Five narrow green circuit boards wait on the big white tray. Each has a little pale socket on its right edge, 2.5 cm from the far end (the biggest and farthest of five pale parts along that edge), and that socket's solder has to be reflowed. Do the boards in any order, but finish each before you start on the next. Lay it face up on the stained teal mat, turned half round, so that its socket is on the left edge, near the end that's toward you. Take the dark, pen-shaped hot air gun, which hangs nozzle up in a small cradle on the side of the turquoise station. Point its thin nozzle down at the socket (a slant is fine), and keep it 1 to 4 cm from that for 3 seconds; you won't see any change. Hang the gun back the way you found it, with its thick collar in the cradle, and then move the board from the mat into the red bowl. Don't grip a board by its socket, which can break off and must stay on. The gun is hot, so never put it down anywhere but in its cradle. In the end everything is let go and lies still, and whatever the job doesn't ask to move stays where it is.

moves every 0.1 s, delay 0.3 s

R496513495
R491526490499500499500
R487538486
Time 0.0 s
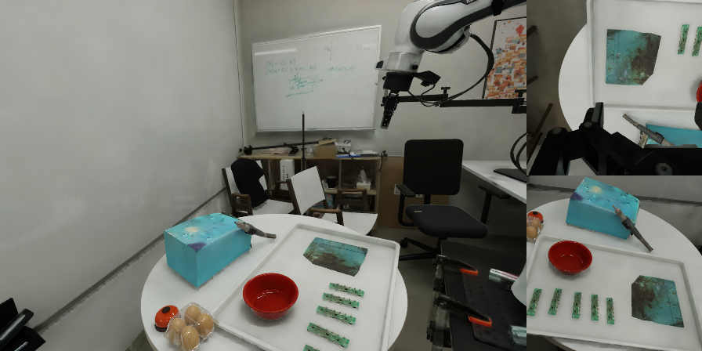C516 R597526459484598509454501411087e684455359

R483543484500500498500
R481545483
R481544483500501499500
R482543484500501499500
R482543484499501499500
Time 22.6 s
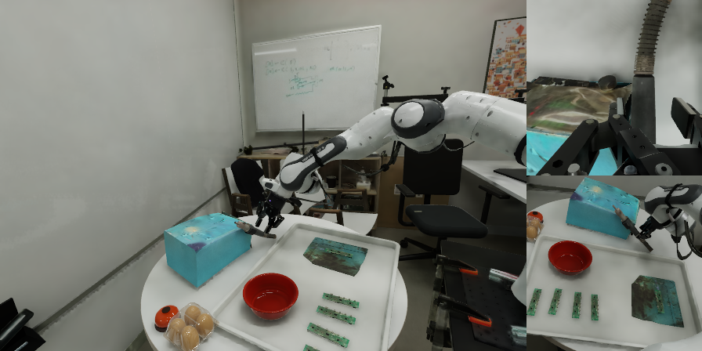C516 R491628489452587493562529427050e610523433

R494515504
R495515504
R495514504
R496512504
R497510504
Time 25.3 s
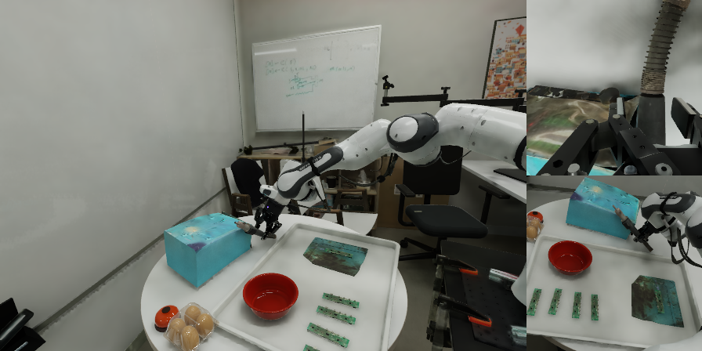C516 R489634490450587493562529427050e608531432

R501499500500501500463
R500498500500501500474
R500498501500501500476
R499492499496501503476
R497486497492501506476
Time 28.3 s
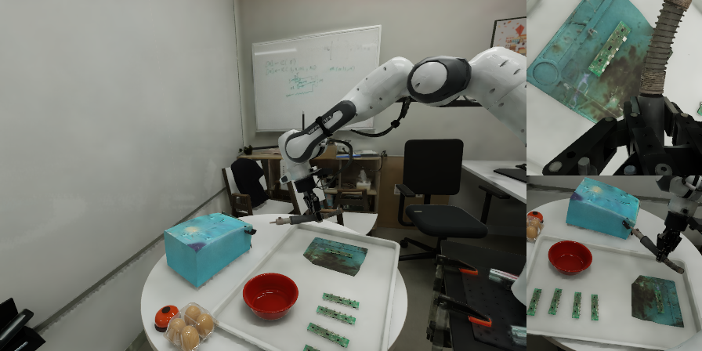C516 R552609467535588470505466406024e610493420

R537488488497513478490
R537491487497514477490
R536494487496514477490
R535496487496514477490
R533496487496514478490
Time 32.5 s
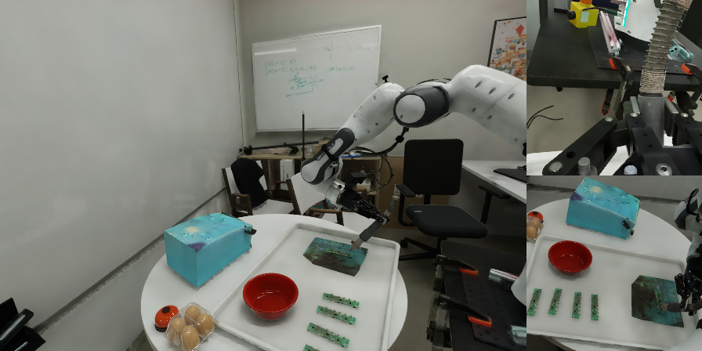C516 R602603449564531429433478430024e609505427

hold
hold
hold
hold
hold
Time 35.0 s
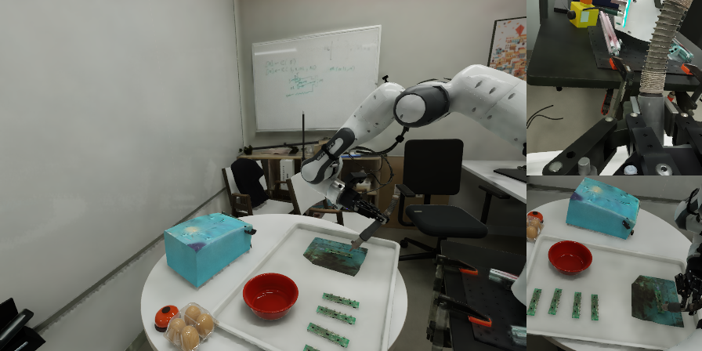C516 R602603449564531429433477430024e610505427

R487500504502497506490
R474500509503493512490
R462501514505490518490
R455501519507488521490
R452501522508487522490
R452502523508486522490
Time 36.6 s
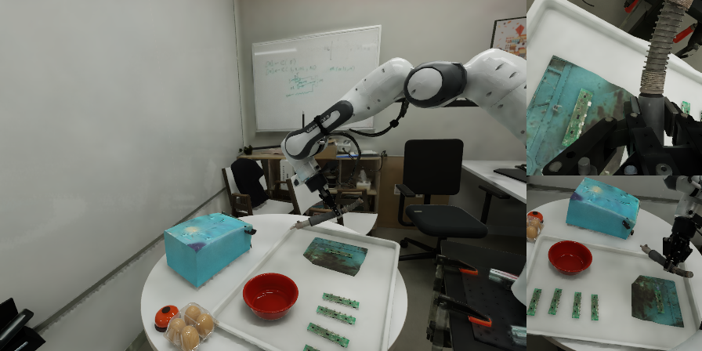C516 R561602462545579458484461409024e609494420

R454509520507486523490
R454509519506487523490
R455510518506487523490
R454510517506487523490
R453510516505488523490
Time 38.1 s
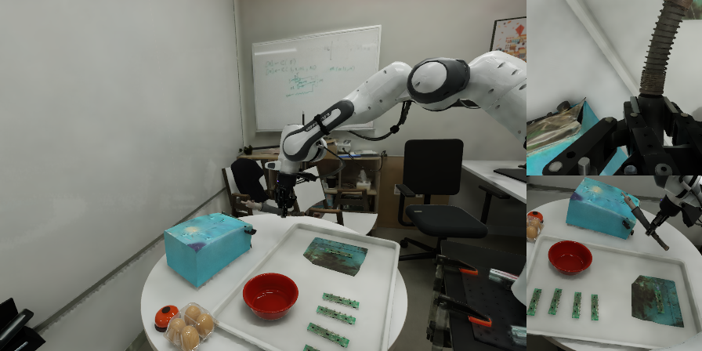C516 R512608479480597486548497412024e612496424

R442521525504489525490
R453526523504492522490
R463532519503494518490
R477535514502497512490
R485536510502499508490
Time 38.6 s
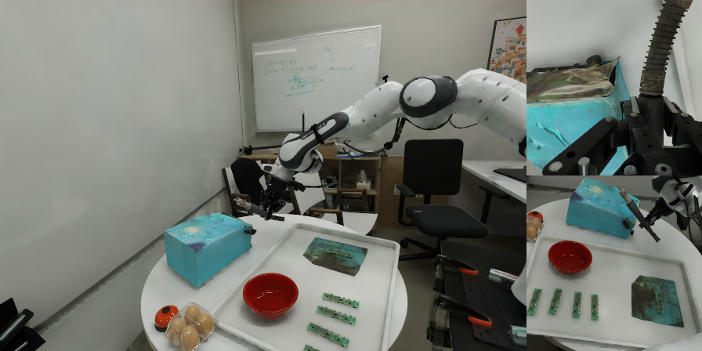C516 R495611484457589486560517422024e611507429

R489535509502501505490
R491533508502501503490
R491527508502501503490
R491525509504501502490
R492525509505501501490
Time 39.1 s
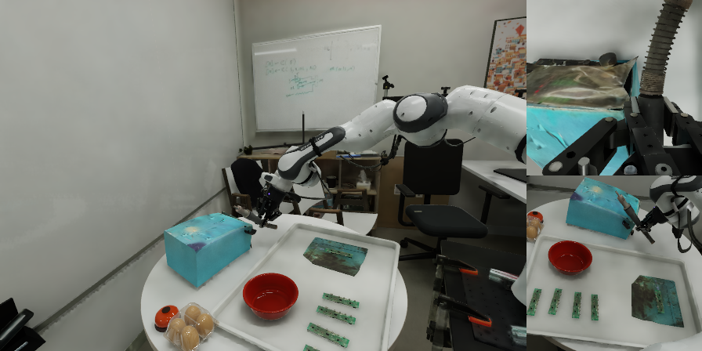C516 R490620486449585486562524425024e611518433

R493523509505501500490
R494524510506501499490
R495524511506501498490
R496524511506501498490
R496523511506501498490
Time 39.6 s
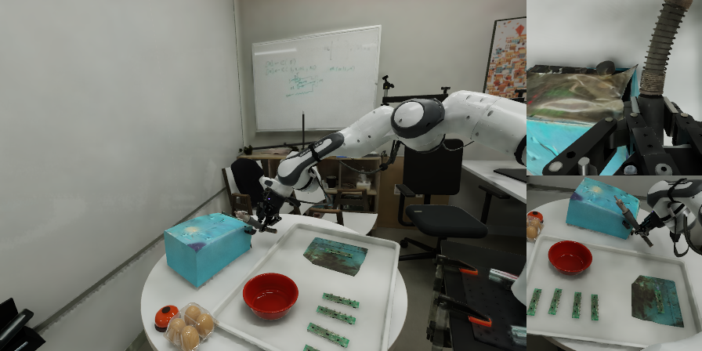C516 R490625486449585487562526425024e610522433

R497523511506501499490
R497523511505502499490
R497520510505502499490
R497518510504502499490
R498518510504501499490
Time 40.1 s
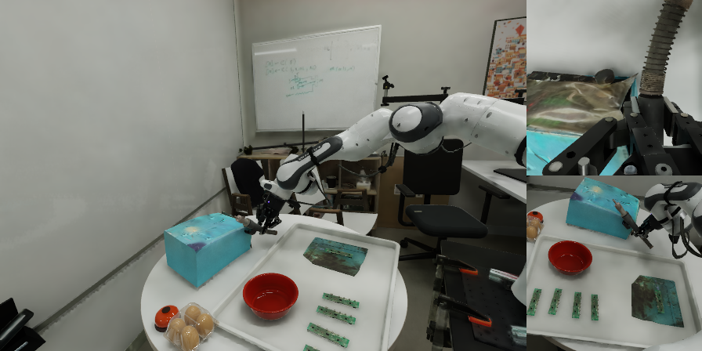C516 R490628487450586489562527426024e608524432

R498518510504502499490
R498518510504502499490
R498518510504502499490
R499517510504502499490
R502515510503501499490
R501508506
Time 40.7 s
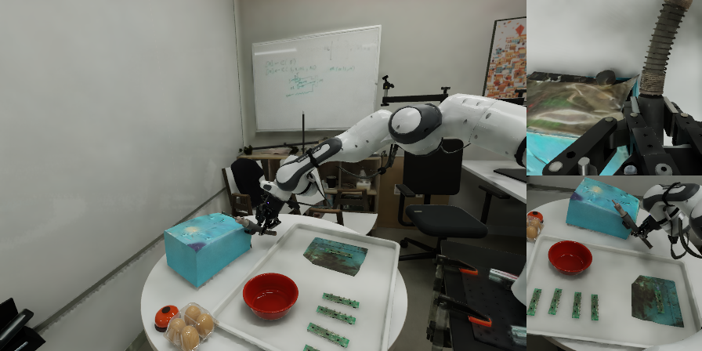C516 R489629487450586490562528427024e608525431

R497498502
R497494499
R498494498
R499495498
R499495497
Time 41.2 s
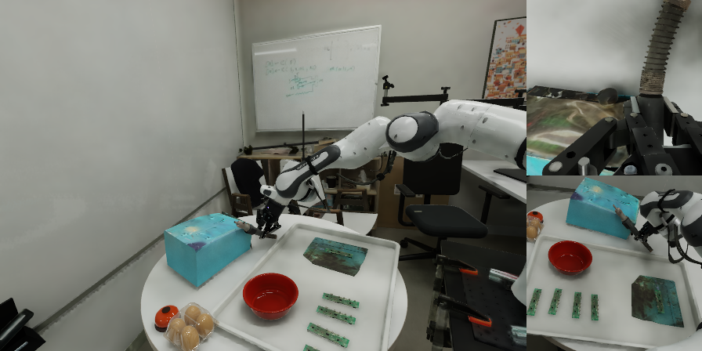C516 R489634490451587494561530427024e606529430

R499495497
R500496497
R500496497
R500496497
R500496498
R500497498
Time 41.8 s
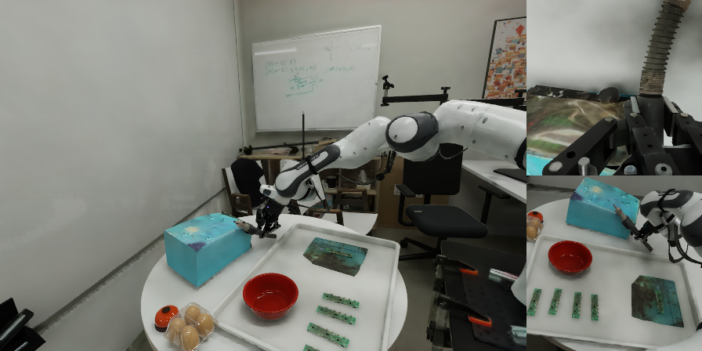C516 R489634490451587494562530427024e606530430

R501497499
R502498499
R502499500
R502500500
R502500499
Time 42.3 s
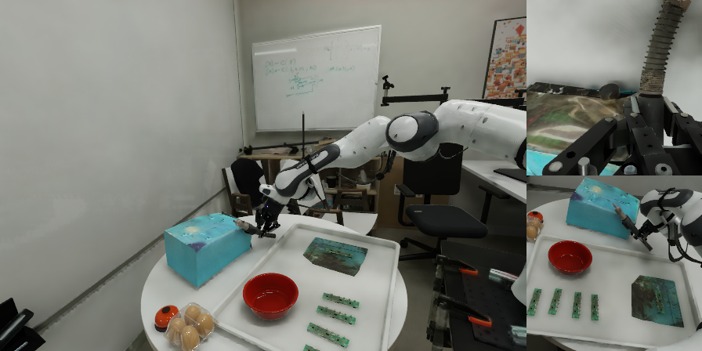C516 R488633490451587493562529427024e606529430

R502500499
R502501499
R502501499
R501501499
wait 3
R500500499500500500520
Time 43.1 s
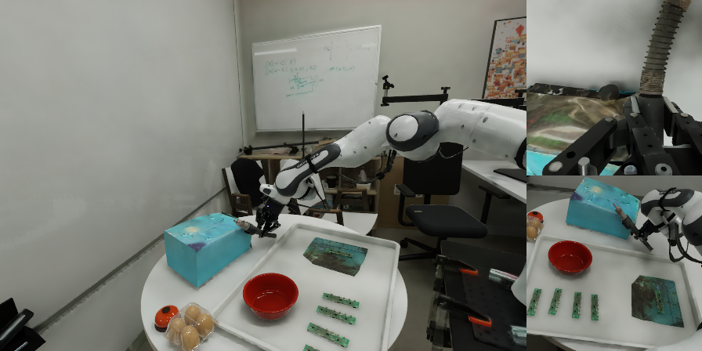C516 R489633490451587493562529427024e606529431

R500500500500500500520
R500500500500500500520
R500500500500500500512
hold
R501502499
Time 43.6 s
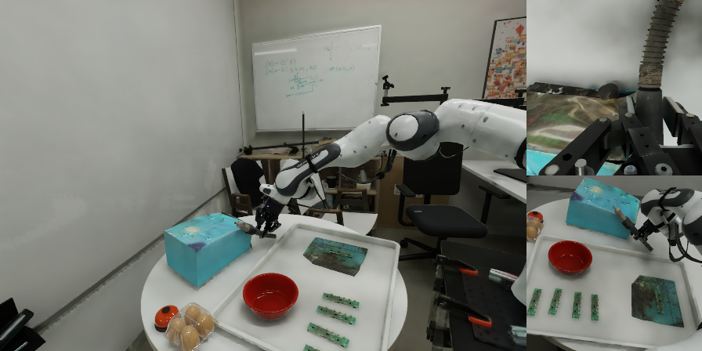C516 R489633490451587493562529427037e606529431

R507491501
R513479502
R523470502500503499500
R530465500499505498500
R540474494498511496500
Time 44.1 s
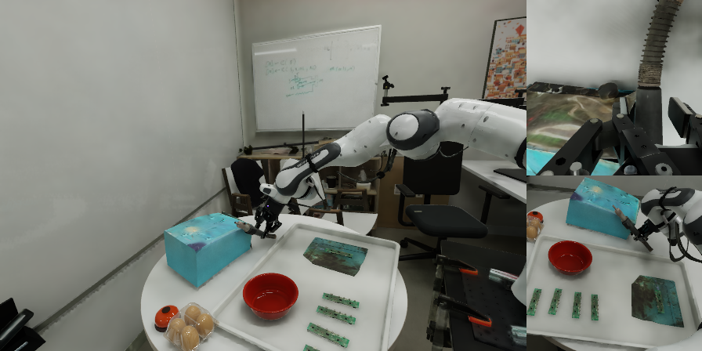C516 R490632490451587492562529427044e608525431

R546484489497516493500
R551496484497520491500
R554503483497522489500
R554505484497523489500
R553504485497524489500
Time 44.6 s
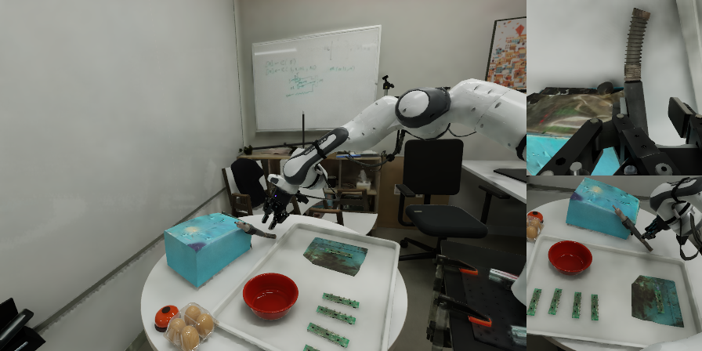C516 R500623490453588494554524420044e612512432

R551502485498524489500
R549501485498524490500
R547501485498524490500
R546501486498524490500
R545501486498524490500
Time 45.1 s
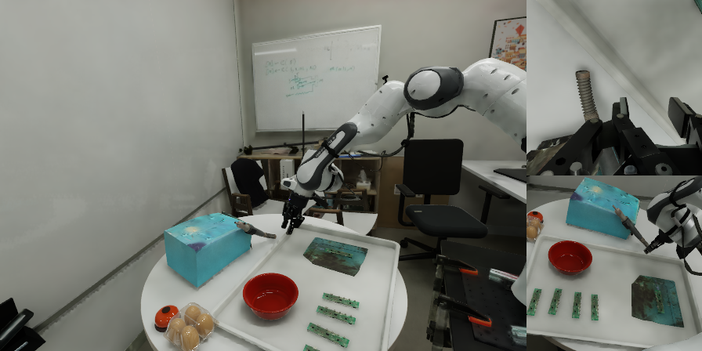C516 R519627484464593500531512406044e614498427

R543501486498524491500
R542500486498523491500
R541501486498523491500
R541501486498523491500
R540501486497523491500
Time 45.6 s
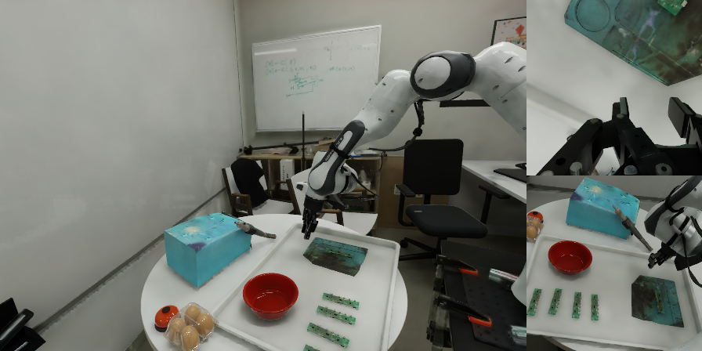C516 R538630479478597503502503400044e613489419

R526499489498516494500
R523499490498514494500
R520498491498513495500
R520499491498513494500
R512498493499509496500
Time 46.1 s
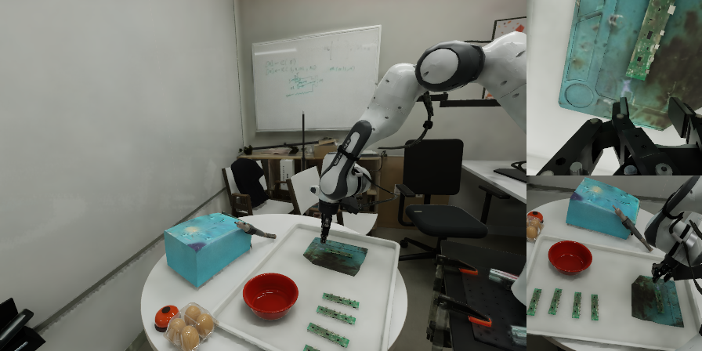C516 R554633474489599503475500403044e612484414

R509498494499508496500
R506497495499507497500
R505497496499506497500
R504497497499505498500
R503497497499505498500
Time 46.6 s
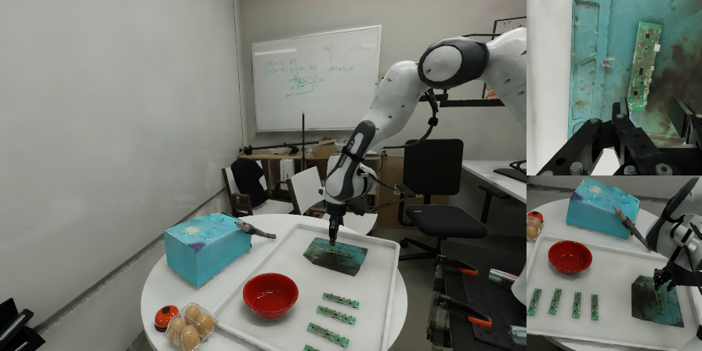C516 R563634471496600501461500408044e611482411

R502497497500504498500
R502497497500504498500
R500497497500504498500
R497497498
R495496499
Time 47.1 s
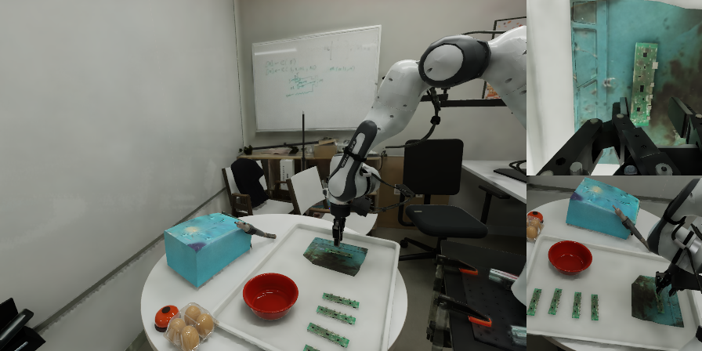C516 R567634470498600500454499411044e612482410

R493496500
R492496501
R492496501
R492496501
R492496501
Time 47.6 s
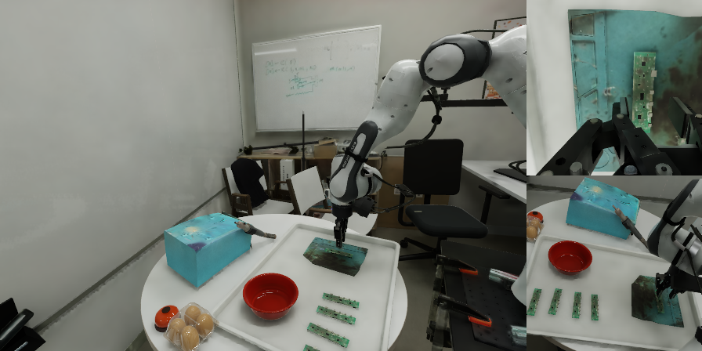C516 R569635469500600500450499413044e611481410

R494497502
R496499503
R498501503
R499502503
R500502502
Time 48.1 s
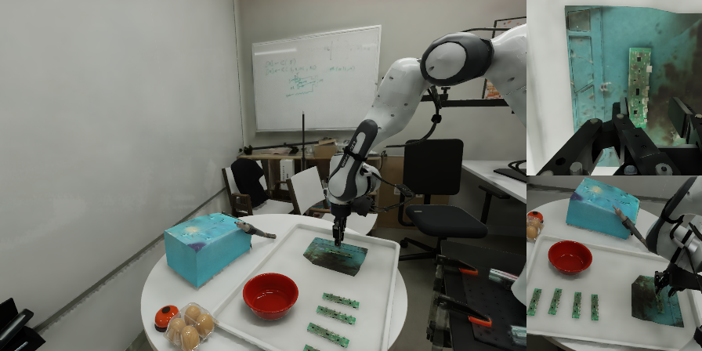C516 R567633469500600500451500413044e611481408

R500503501
R500503501
R500503501
R500503501
R500503501
R500503501
R500502501
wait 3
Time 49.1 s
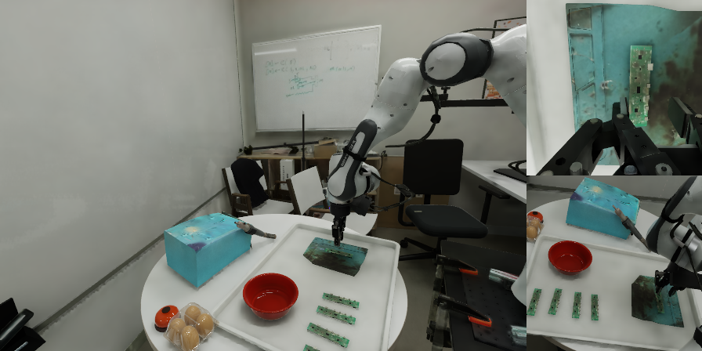C516 R567633469500600500451500413044e611481409

hold
R501509500
R502516500
R501517500
R499519500
R497517501
R496516501
R496513501
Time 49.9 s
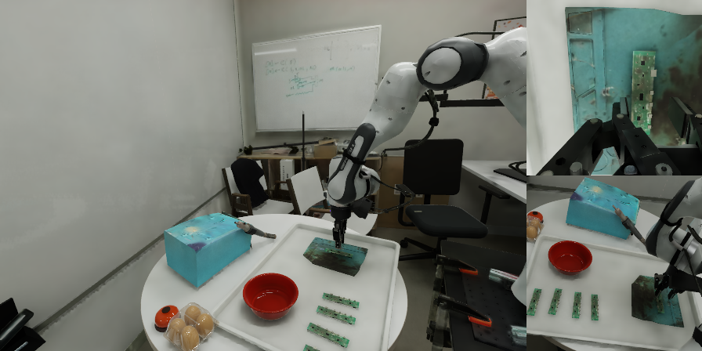C516 R568637469501600499451500413044e610483410

R496512501
R496511501
R495510501
R495508501
R495507501
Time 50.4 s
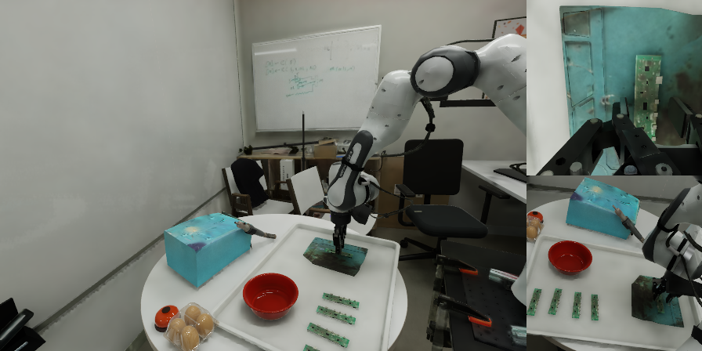C516 R569642469502600499451500413044e608487412

R496505500
R496503500
R496502500
R496501500
R496501500
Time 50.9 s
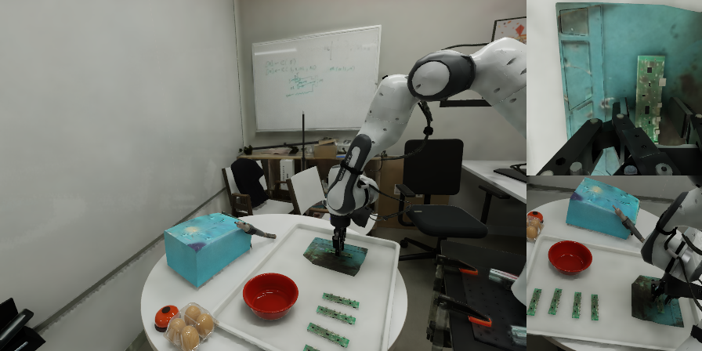C516 R568645469502600499451500413044e607489413

R497501500
hold
hold
hold
hold
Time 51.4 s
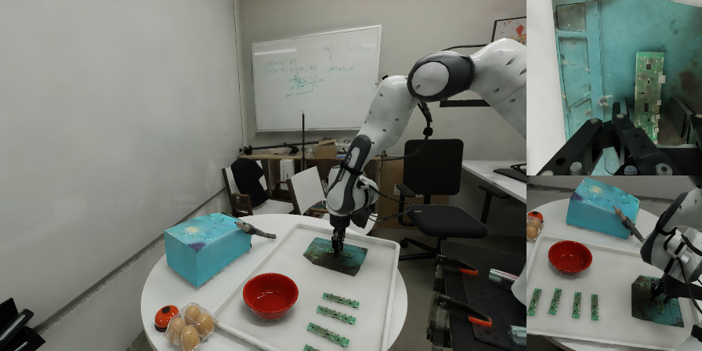C516 R567645469500600500451500413044e607489413

hold
R501499499500499500460
R501499499500499500460
R501499499500500500460
R501499499500500499469
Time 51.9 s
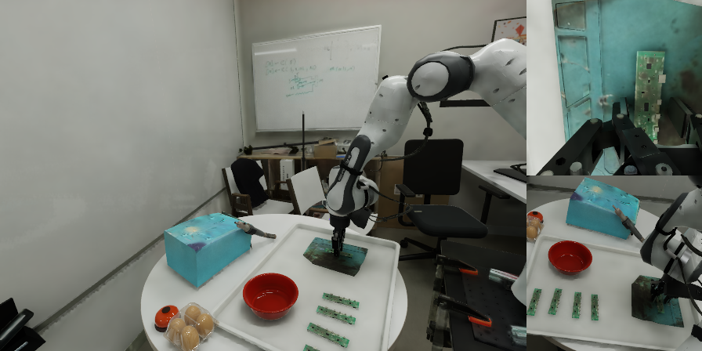C516 R567645469500600500451500413043e607489413

R501498499500500499475
R501496499500500499475
R497485495500500499475
R493473492
R488461487
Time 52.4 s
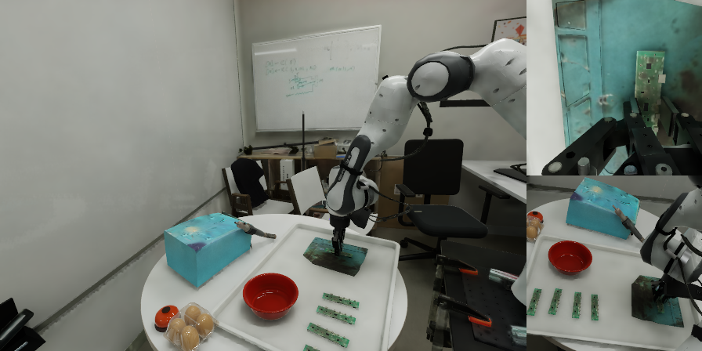C516 R567645469500600500452500413025e607488412

R487451482
R486449476
R486451472
R483462468499501497490
R481471466499501497490
R478482464499501497490
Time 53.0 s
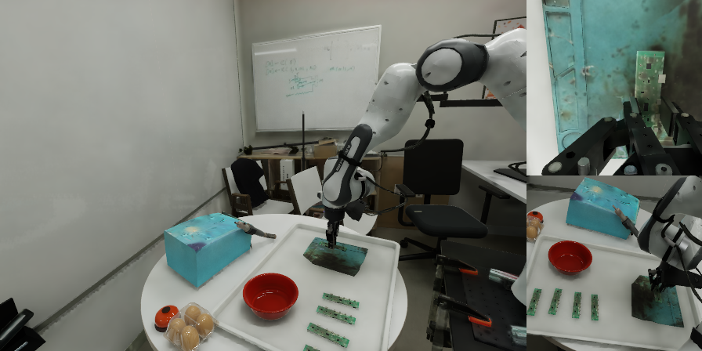C516 R559634466498600501452499412025e608483407

R477488465500501497490
R476492465500502496490
R474493467500502496490
R472493469500501497490
R470494471500501497490
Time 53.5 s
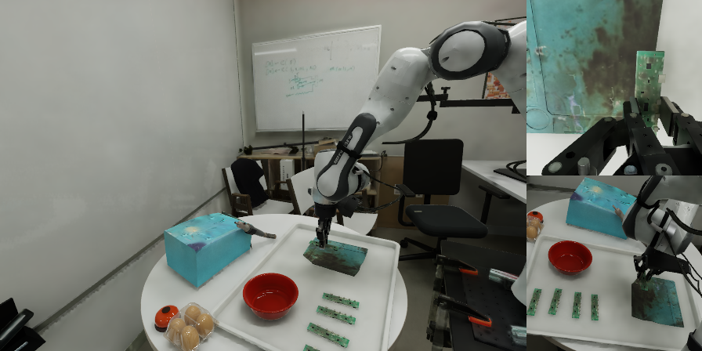C516 R548627454497600500452498412025e607478399

R469495472501501497490
R468497472501501497490
R466499472501501496490
R466501472501501496490
R465502473501502496490
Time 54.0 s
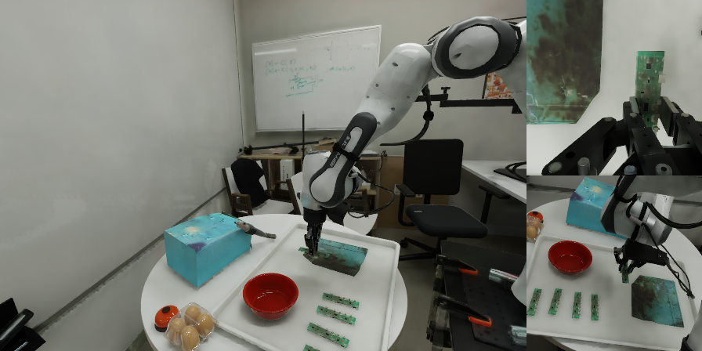C516 R536625441497600499452498412025e604478393

R465503473501502496490
R465503473501501497490
R464503473501501497490
R464502473501501497490
R464502473501501496490
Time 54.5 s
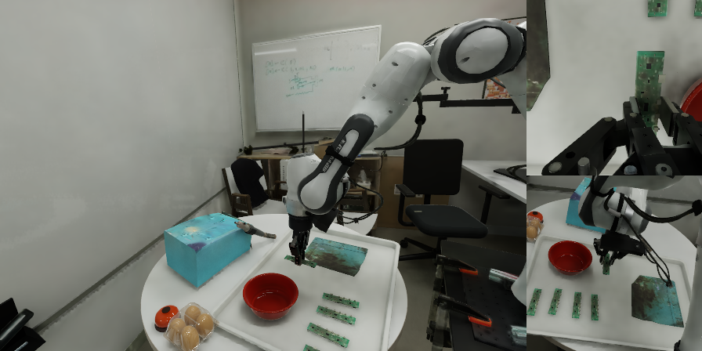C516 R522625428497600499452498412025e600481387

R464502473502501496490
R463502473502501496490
R463505473502501497490
R464508474502501497490
R472518482502502497490
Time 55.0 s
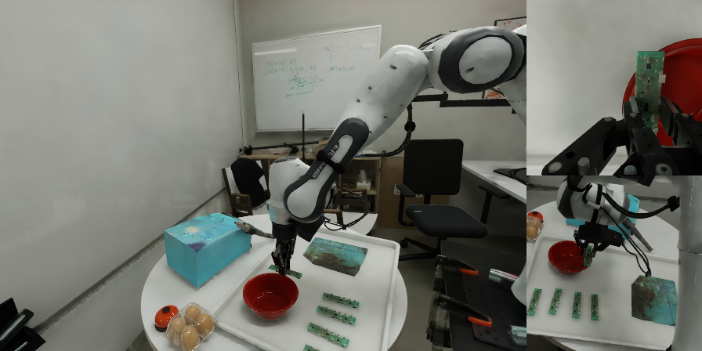C516 R509625416497600498452497412025e595485382

R480527489502502496490
R489524497502501496490
R495526502502501497490
R497523504502501497490
R497520504502501498490
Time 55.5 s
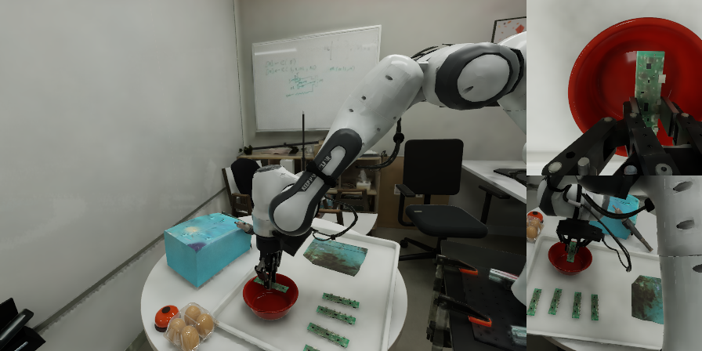C516 R499629406498600498452497412025e590492379

R496518504
R496516504
R496514504
R496512504
R496509503
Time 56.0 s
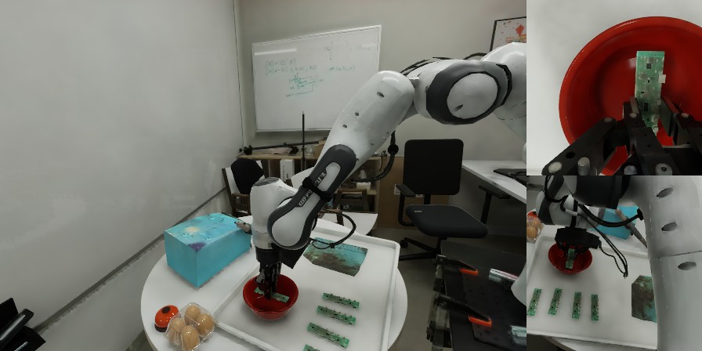C516 R499638406500600498452498412025e587498379

R497509503
R499509502
R499508502
R499506502
R498504502
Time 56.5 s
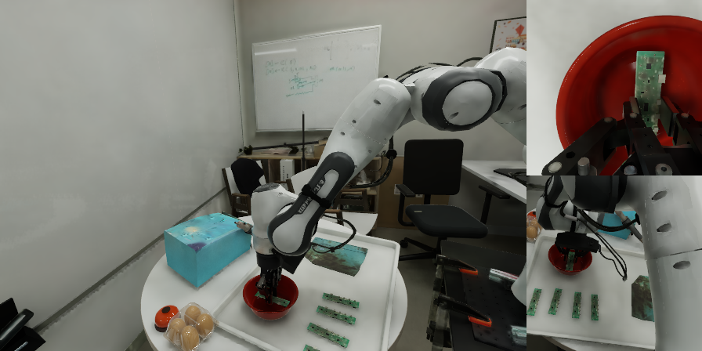C516 R500641407500600498452499412025e586501379

R498502502
R497501502
R497501502
R497501502
R498501501
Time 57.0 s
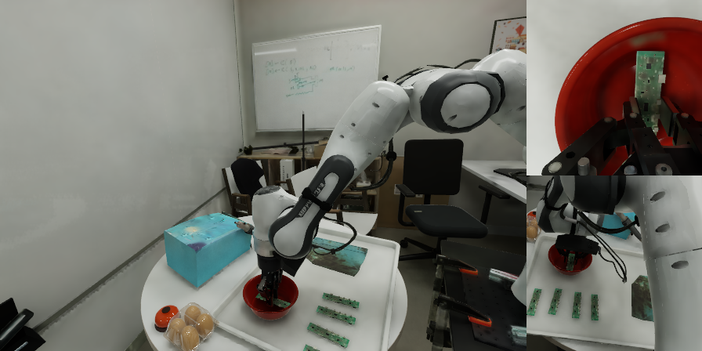C516 R500642407500600499452499412025e585501380

hold
hold
hold
hold
hold
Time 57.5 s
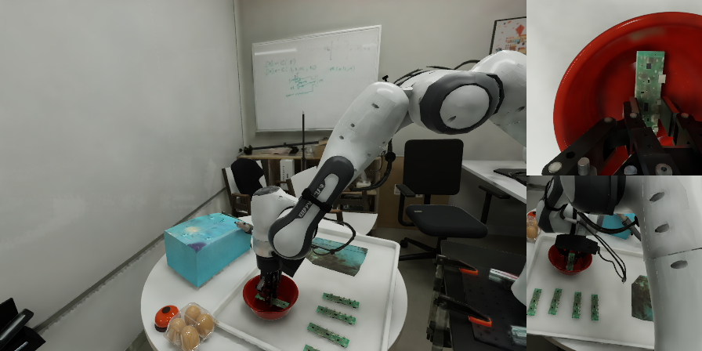C516 R499643407500600499451499413025e585502380

hold
R501499500500500499514
R501499500500500499513
R501499500500500499513
R502499500500500499506
R502499500
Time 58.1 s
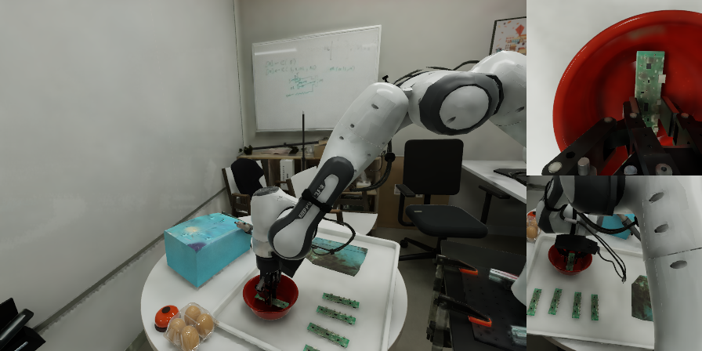C516 R499643407500600500451500413029e585502380

R501498500
R501486500
R501474501
R503461501
R507451501
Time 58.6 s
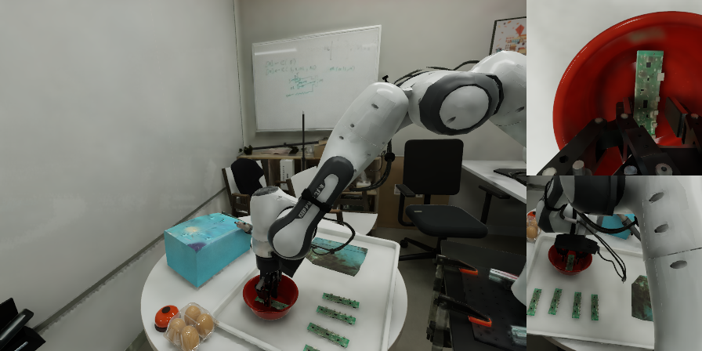C516 R499643407500600500451500413038e585502380

R521454500
R536461499500499500500
R550475498
R557485497500497500500
R559491498501496501500
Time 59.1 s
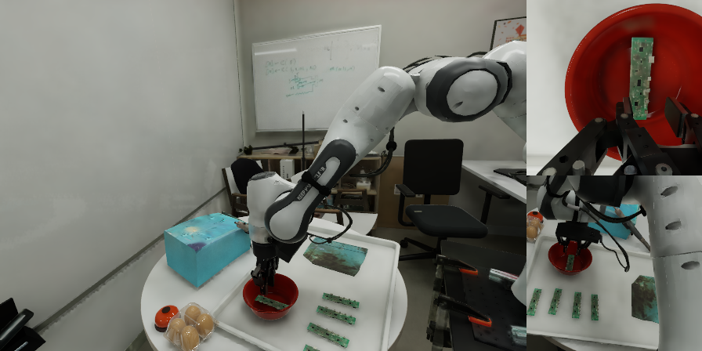C516 R499630408500600499451499413038e589495380

R560494499501495501500
R560494499501495501500
R559494499501495502500
R558495499500496502500
R557496499500496502500
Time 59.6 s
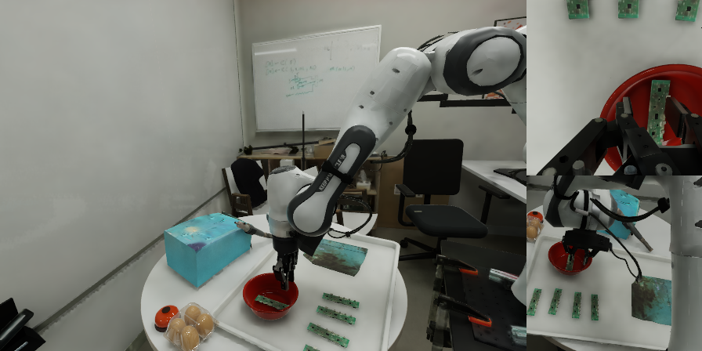C516 R514629408502600499452500412038e594485379

R556498499500497502500
R554500498500498503500
R540498496500498503500
R536497495499498503500
R532496495499498503500
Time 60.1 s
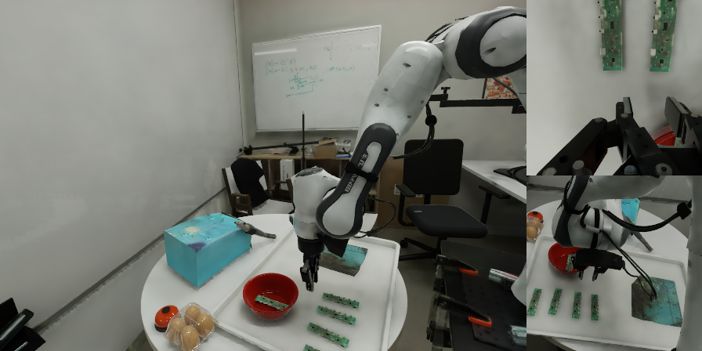C516 R532632409503600500454502411038e600479380

R531496496499499503500
R527496497499499503500
R523495497500499503500
R520494497500499503500
R518494497500500503500
